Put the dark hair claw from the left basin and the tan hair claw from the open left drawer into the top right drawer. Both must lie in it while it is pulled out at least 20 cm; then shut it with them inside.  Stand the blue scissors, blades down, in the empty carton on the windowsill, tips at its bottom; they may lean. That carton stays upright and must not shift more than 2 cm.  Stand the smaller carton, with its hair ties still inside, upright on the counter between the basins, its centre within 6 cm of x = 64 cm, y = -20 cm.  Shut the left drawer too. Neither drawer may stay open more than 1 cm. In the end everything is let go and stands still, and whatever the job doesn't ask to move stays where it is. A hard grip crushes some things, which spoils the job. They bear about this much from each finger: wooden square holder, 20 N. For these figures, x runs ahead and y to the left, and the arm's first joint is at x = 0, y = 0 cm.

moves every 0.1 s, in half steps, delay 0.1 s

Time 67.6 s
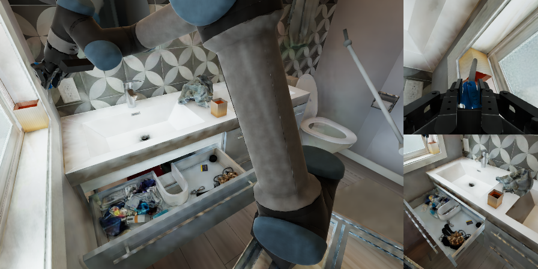C533 R375555413435575514466488407023

R373496512524480505490
R384510513513488501490
R412522511504496499490
R432524508
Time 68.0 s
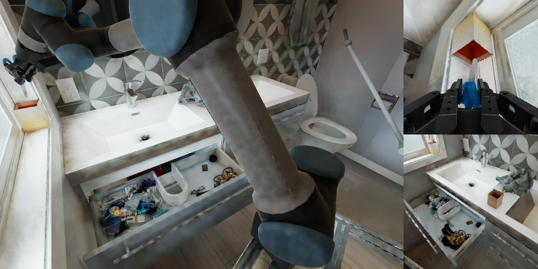C533 R353553416431571517477501403023

R465518500
R483512496
R496510493
R497508495
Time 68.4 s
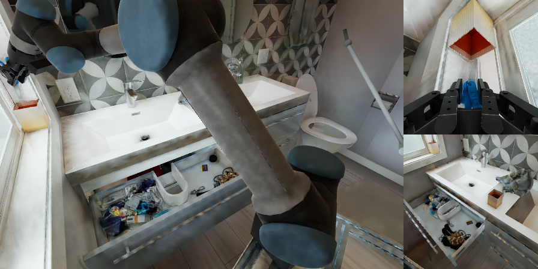C533 R347555418431571517478501403023

R497508495
R497506497
R497504497
hold
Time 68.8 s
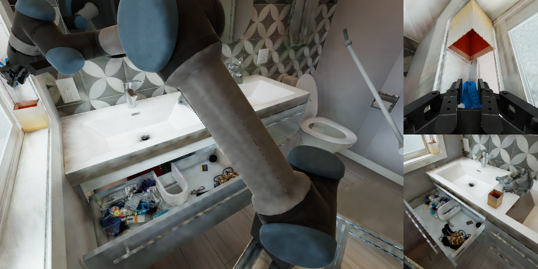C533 R347555417431571516478501402023

hold
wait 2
R495522503
R489544505
R487562505
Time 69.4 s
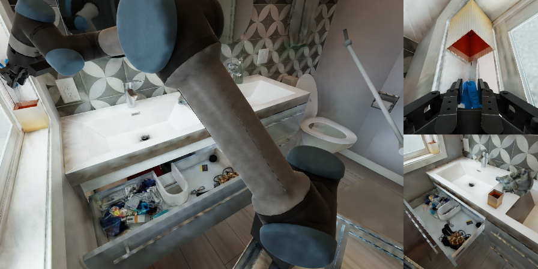C533 R346558417431571516478501402023

R488566503
R494564501
R498562500
R500550500
